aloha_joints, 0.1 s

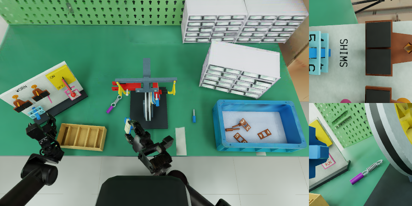R joints 1 -17 51 -115 -128 -25 -17, 407 101 158, 72 64 -27, -52 23 -82, 70. L joints 3 57 -38 -84 64 -30 49, 461 544 94, 78 59 -20, 60 -80 -1, 81. Camera 138 -19 990, 43 1 -90, 2 -100 0
[0.058, 0.999, -0.661, -1.466, 1.121, -0.528, 0.858, 0.76, 0.020, -0.289, 0.891, -2.005, -2.231, -0.432, -0.297, 0.66]

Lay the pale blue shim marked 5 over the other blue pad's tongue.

[-0.030, 0.931, -0.655, -1.321, 1.132, -0.500, 0.764, 0.75, 0.020, -0.289, 0.891, -2.005, -2.231, -0.432, -0.297, 0.28]
